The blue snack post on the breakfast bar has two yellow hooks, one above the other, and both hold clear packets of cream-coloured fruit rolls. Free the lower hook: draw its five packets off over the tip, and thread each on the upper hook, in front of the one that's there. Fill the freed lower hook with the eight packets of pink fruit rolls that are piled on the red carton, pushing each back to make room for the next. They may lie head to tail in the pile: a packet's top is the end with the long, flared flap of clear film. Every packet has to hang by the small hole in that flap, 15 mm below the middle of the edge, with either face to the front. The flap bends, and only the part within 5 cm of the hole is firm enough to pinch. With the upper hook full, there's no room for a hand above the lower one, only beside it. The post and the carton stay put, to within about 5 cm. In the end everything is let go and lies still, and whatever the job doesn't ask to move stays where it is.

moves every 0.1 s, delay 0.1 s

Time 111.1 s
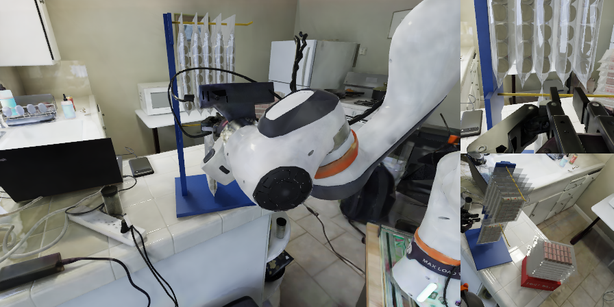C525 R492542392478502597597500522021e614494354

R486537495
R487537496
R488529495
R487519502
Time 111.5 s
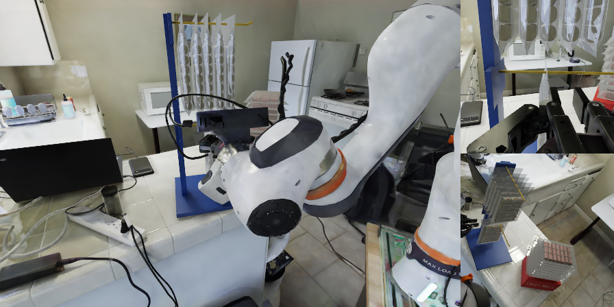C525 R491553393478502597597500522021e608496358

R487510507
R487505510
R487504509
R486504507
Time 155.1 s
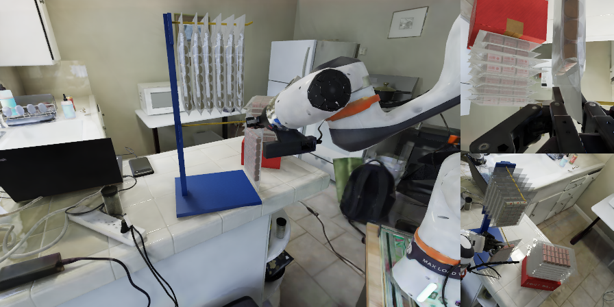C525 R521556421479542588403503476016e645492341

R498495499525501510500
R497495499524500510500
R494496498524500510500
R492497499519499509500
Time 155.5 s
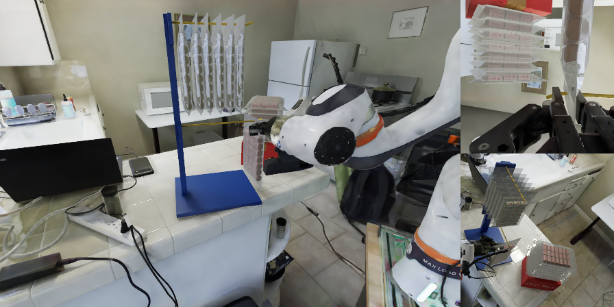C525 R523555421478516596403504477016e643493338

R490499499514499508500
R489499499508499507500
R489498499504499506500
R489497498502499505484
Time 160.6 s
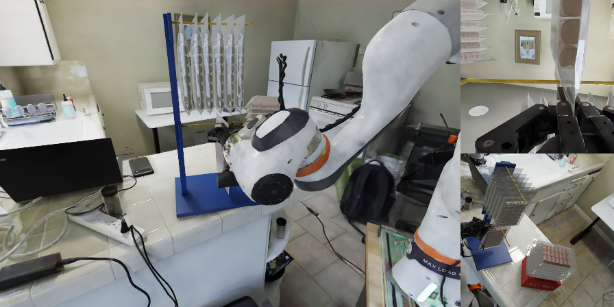C525 R492554413476500597403500476005e612495360

R453505490
R454506491
R455506492
R462506493
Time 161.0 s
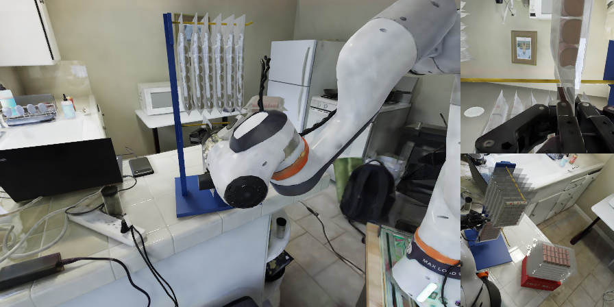C525 R480553410475501597403500475005e602499366

R468507495
R477507497
R484507498
R489506499
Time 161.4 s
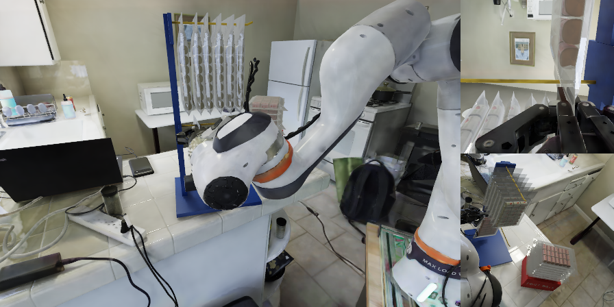C525 R474554409475502597403499475005e596502369

R492506499
R493506499502501500514
R493507499502501500511
R495506499501500500510
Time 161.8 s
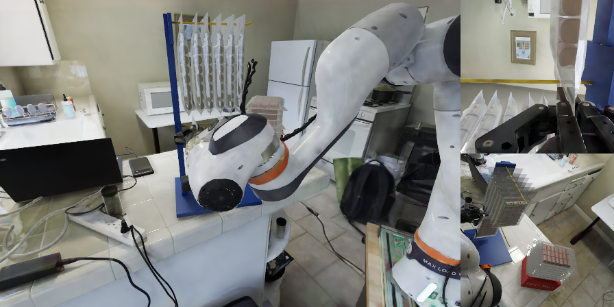C525 R473553409476500597403500476010e594504369

R497508499
R499508500
R500505500
R501503500
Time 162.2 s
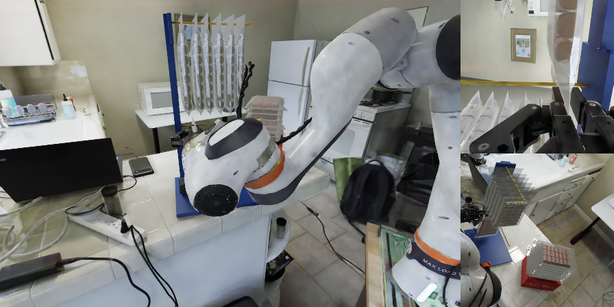C525 R472555408476499597403500476016e592505370

hold
hold
hold
R503500493
R504500486
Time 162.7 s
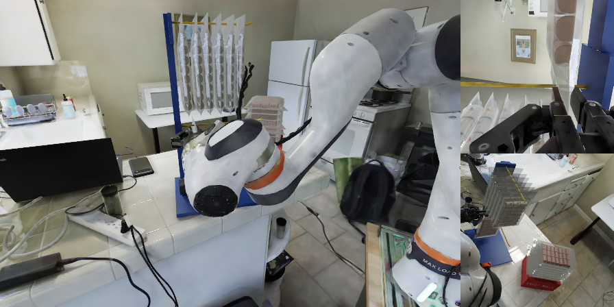C525 R472555408476499597403500476016e592505370

R508500473
R513500461
R515501463
R526502467
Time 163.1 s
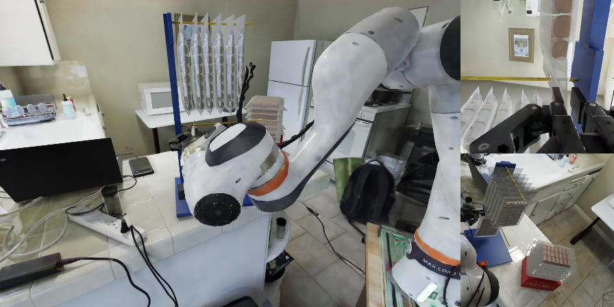C525 R472555401475499597403500475016e592505368

R537502474
R535501485
R542497497
R545496505
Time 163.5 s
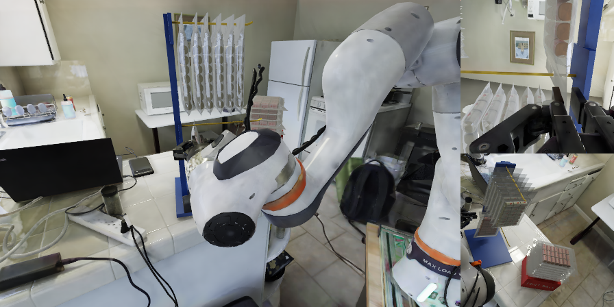C525 R478556392476501597403502476016e595503364

R547496510
R543497511
R538498510
R529499507
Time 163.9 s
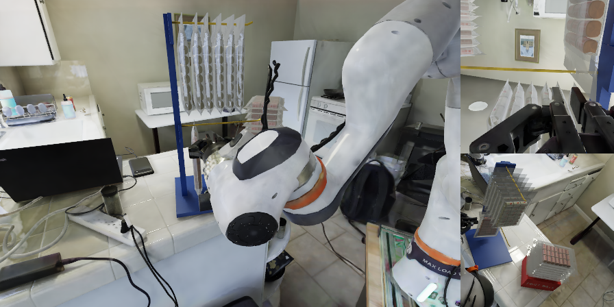C525 R486555394477499597403502477016e601499362

R525500506
R523501505
R522502506
R521502506
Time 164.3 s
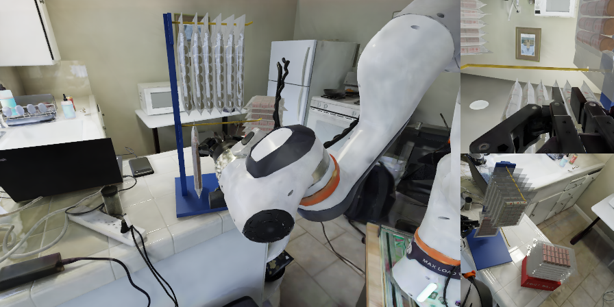C525 R491554395477499597403502477016e606497359

R521502506
R520502505
R519502505
R516502504
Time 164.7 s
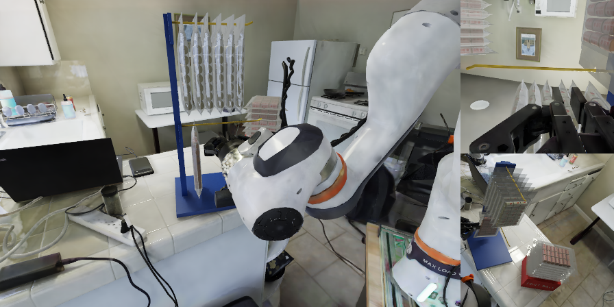C525 R494554396477499597403502477016e609495358

R514502504
R512502504
R511503504
R510503503
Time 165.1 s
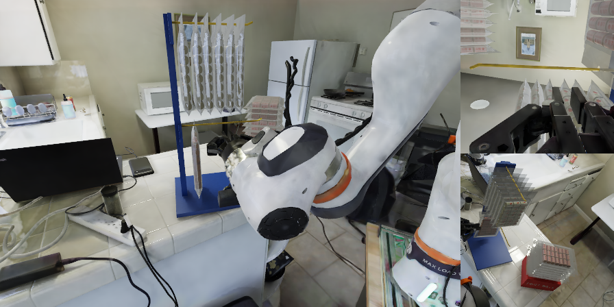C525 R495554396477498597403502477016e611495357

R509503503
R508502502
R506500501
R504499500
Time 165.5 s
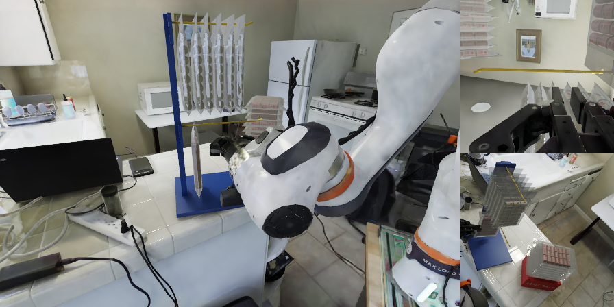C525 R497555397476500597403500476016e613494356

hold
hold
hold
R498502500
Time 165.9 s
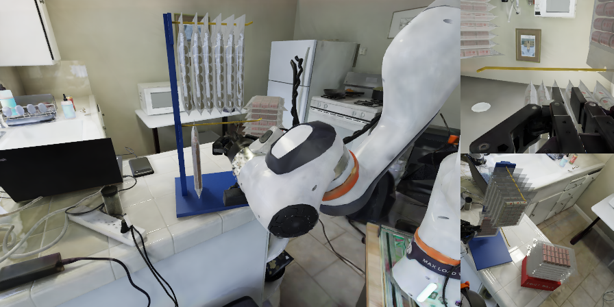C525 R498554396476499597403500476016e614494355

R498502500
R498502500
R498502500
R498502500
R498502500
R498502500
R513503498501500493500
R527504496503499487500
R526502496504499487500
R536494492506498485500
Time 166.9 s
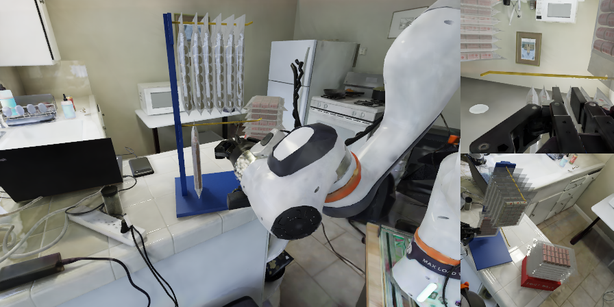C525 R501557396476501597403505476016e616493354

R543489489507497484500
R548487487507497482500
R553482486508496481500
R556478486508496481500
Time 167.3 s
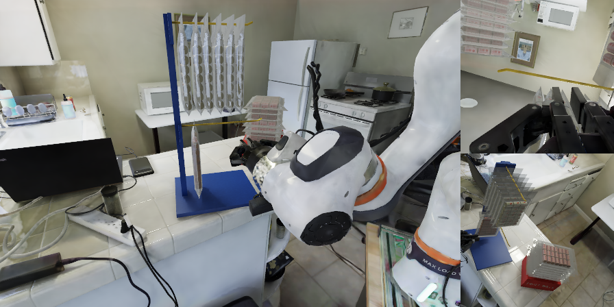C525 R511559393474503597406522474016e628492346

R555477488508496482500
R555473493507495481500
R555471497507494480500
R549472500506495482500
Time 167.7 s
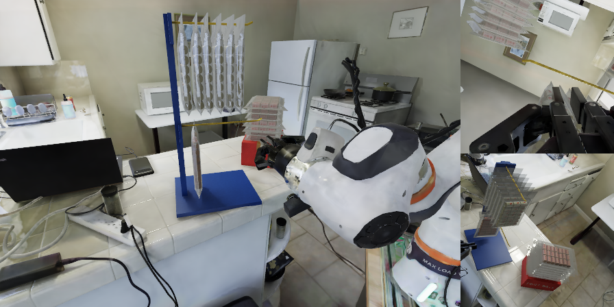C525 R524555389471504596413541472016e647494338

R549467508505494480500
R549463515504493478500
R547459527503491475500
R545456535503490474500
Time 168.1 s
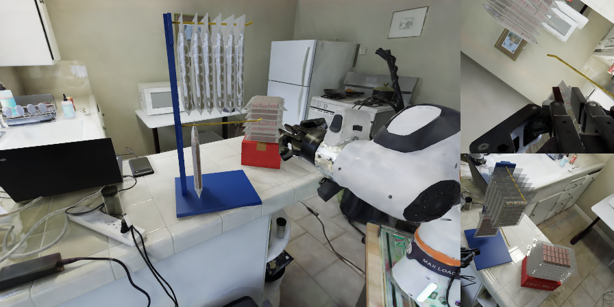C525 R536546393467507594425559470016e669501335

R538461538503489476500
R530466538504489478500
R522475534504489481500
R516483536506490480500
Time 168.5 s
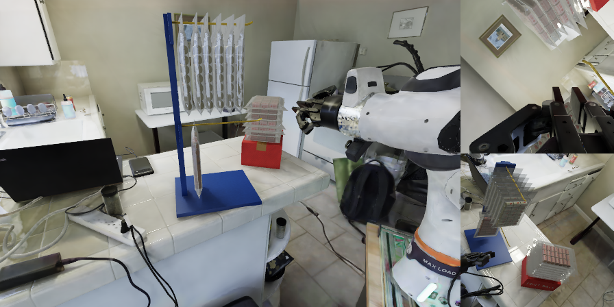C525 R545535406462514591442574465016e686510338

R511488539507490480500
R508493535507491482500
R506501538508492481505
R505507541510493480505
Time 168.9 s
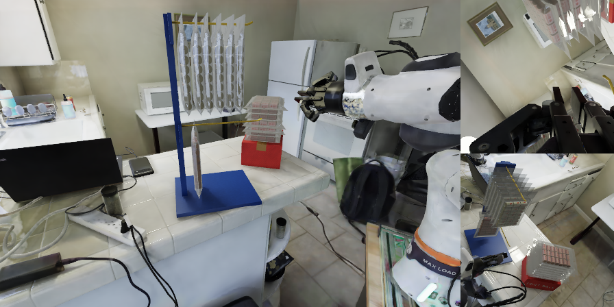C525 R547532415458516589457583464016e691513341

R504508537510494483500
R502516537511495483500
R498522537513495483500
R496524534512496484500
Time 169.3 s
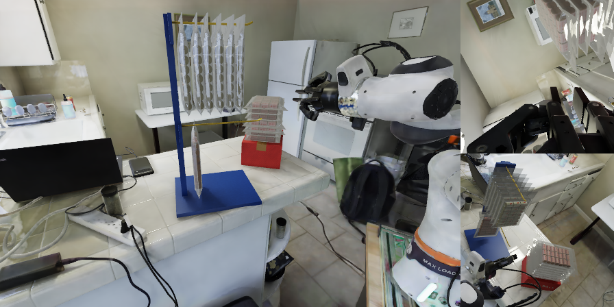C525 R549535427455513588474593473021e690512341

R494530535512497484500
R492533535512498485500
R491533533512498487500
R490531533512499489500e457471510
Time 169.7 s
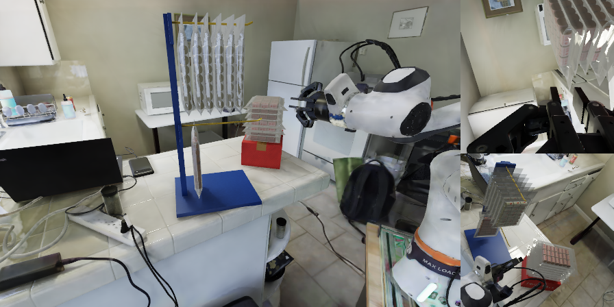C525 R548542435455509589488598483021e684507342

R490526532512500491500e456472512
R490520531511501493500
R489514527510501495500
R489507521508501497500
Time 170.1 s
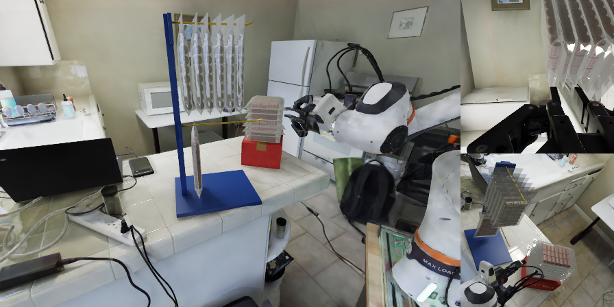C525 R547551443455505589498600493021e675501344

R488500519506500498500
R489496518504500500500
R490494518504500501500
R491494518503500501500
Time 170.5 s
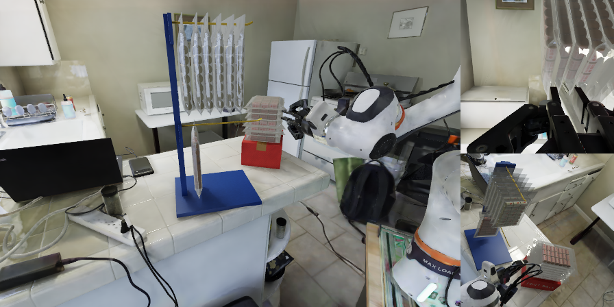C525 R545553447455503589500600497021e668497347

R491494517
R490494517
R491495516
R492495513
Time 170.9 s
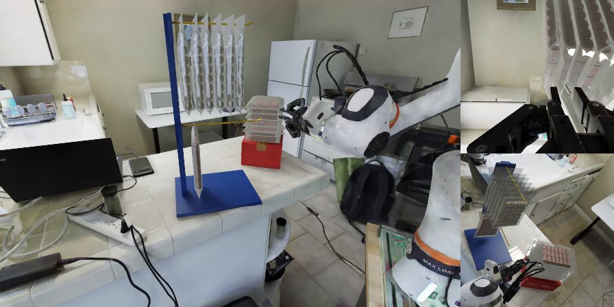C525 R544553449455502590500600497021e666496348

R493496511
R494495508
R495495507
R496494507
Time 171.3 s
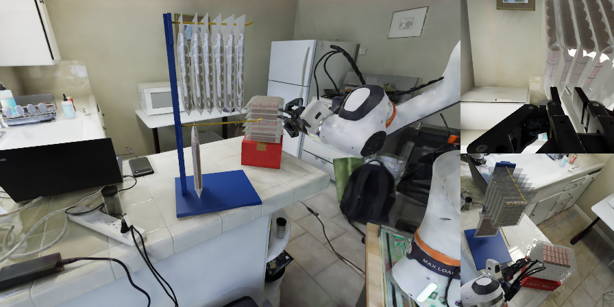C525 R543553451456503590501600497021e664495349

R496494507
R497495506
R497498504
R498499501
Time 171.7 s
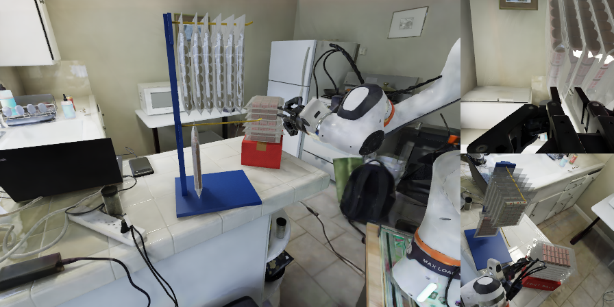C525 R543552453455501589500600499021e663495350

hold
Re497499497
R499499498e498500497
R499499498
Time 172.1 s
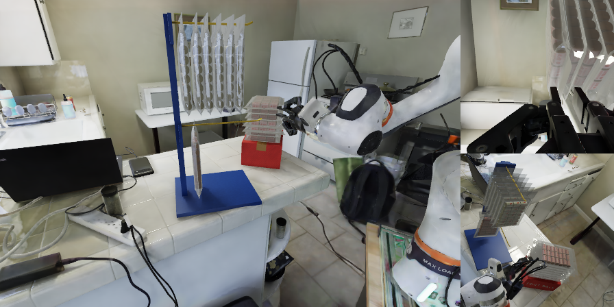C525 R543552453455501590500600499021e663495350

hold
hold
hold
hold
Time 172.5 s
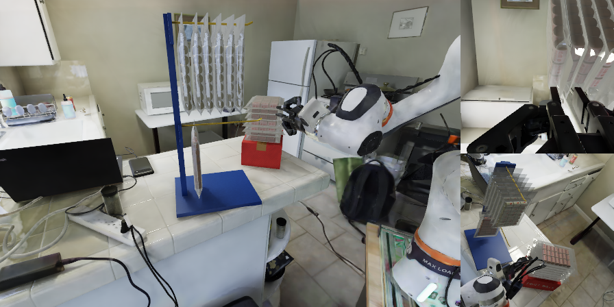C525 R542552452455500589500600500021e662495350

hold
hold
hold
hold
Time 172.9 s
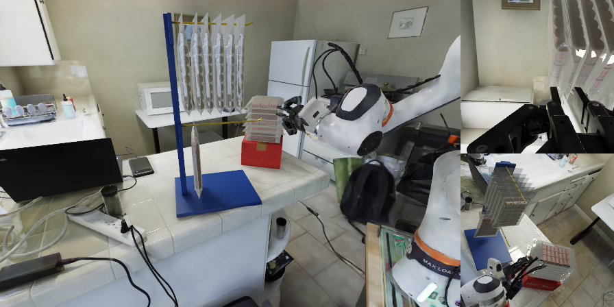C525 R542552453455500590500600500021e662495349

R500502501
R499503502
R497503505
R496502508
R493501513
R491500516
R492500515
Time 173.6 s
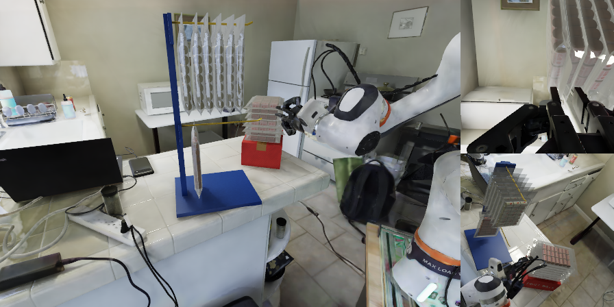C525 R541552455456500590499600500021e660494350

R492501514
R493501513
R493500513
R494500513
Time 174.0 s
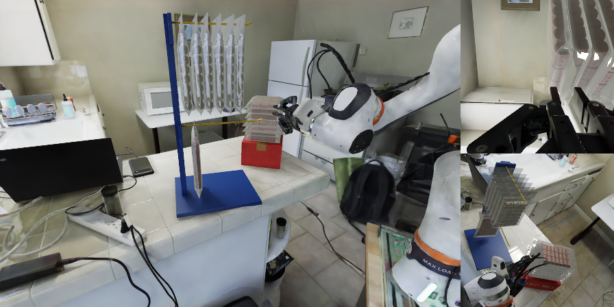C525 R540552458456500590499600500021e657493352

R495500510
R495500509
R495500509
R495500508
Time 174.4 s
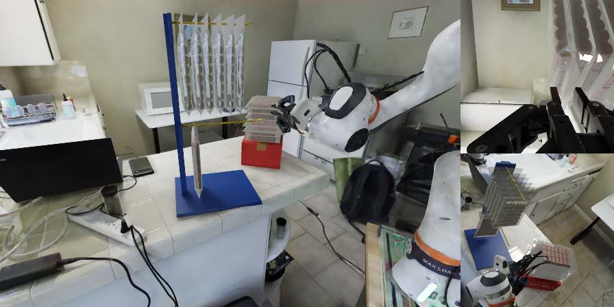C525 R539552460456500590499600500021e654492354

R496500507
R497501505
R498501503
R499501502
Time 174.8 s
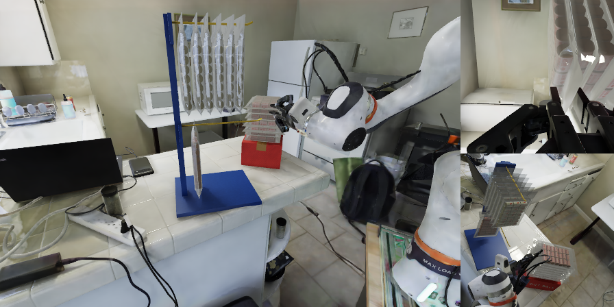C525 R538552461456500590499600500021e653492354

R499500502
R499500502
hold
hold
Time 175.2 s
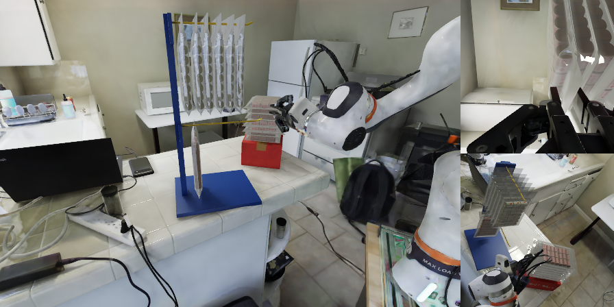C525 R538552462456500590500600500021e653492354

hold
R498500499
R498500498
R499500498
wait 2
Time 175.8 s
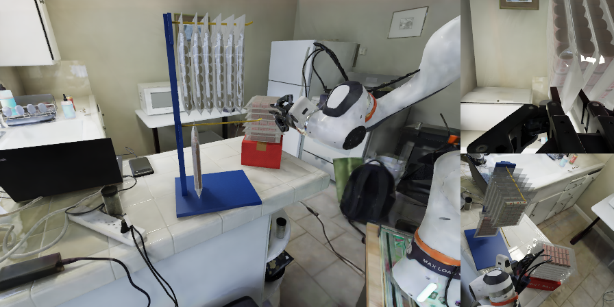C525 R538552462455501589500600499021e653492355

hold
hold
hold
R501499500501501500479
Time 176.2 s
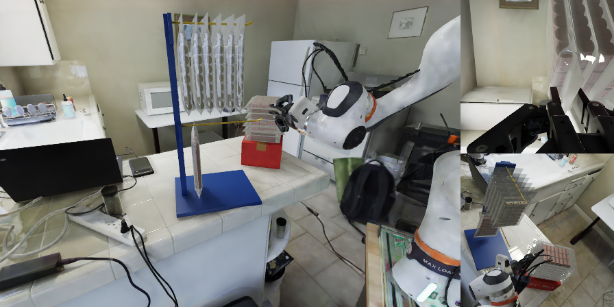C525 R538552462455501589500600499021e653492355

R501499500501501500479
R501499500501501500482
R501499500501501500493
R501499500501501500495
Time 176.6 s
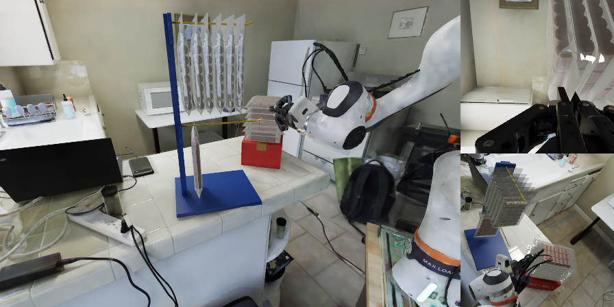C525 R538552462455501589500600499005e653492355

R501499500501501500495
R501499500501501500495
hold
hold
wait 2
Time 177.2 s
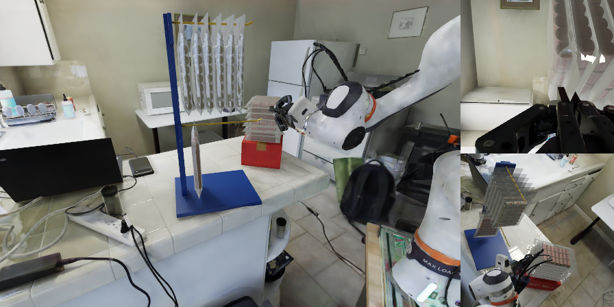C525 R538552462455500589500600500005e653492355

R500484500495501501495
R500468500490502502495
R498445502484504504495
R498425502481506506495
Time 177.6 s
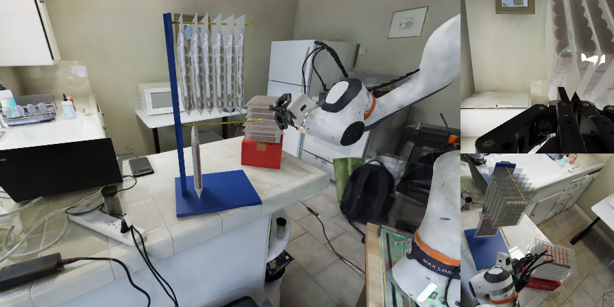C525 R537550462458505591498600494005e654492354

R498415503480508508495
R498413503480508510495
R496418502480508511495
R494422502481508511495
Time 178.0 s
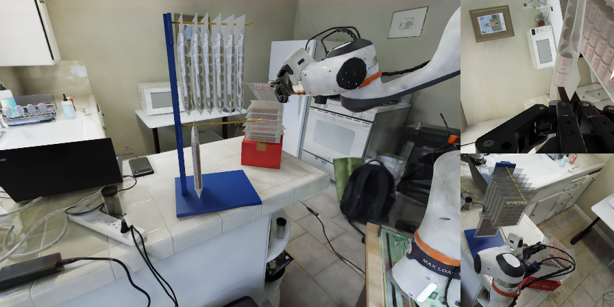C525 R538526464470525592485594470005e659493352

R493425500482509512495
R493426499483510512495
R492431493483511513495
R490435490484511514495
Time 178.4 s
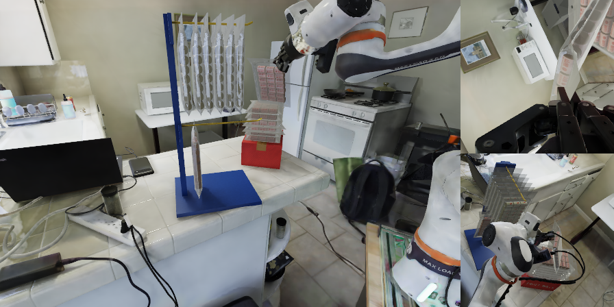C525 R539507463477541588468583453005e658493352

R491443481485513514495
R492448474486514514495
R495458467487515514495
R497465462489515514495
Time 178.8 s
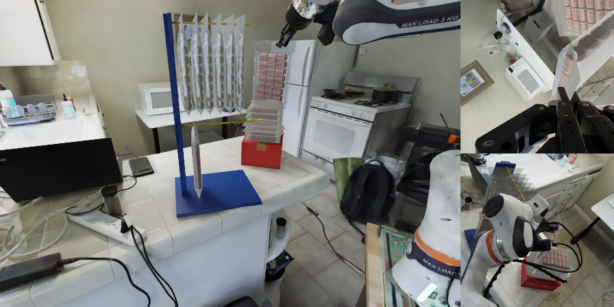C525 R539497455482552583454570446005e656493353

R497473469492513513495
R500482468493513513495
R503488466493513513495
R505491466493513513495e498501489
